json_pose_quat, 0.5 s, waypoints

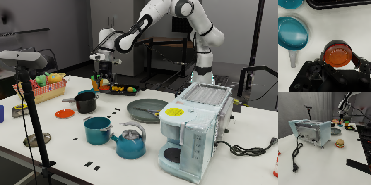R 553 -454 85, 16 1 -99, -15 99 -2, 72. Camera 1616 296 555, -84 -41 -36, -44 90 0
{"arm": {"position": [0.553, -0.454, 0.085], "rotation": [0.081, -0.078, 0.994, -0.004], "gripper": 0.072}}

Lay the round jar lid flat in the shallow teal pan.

{"arm": {"position": [0.549, -0.482, 0.086], "rotation": [0.080, -0.079, 0.994, 0.009], "gripper": 0.032}}
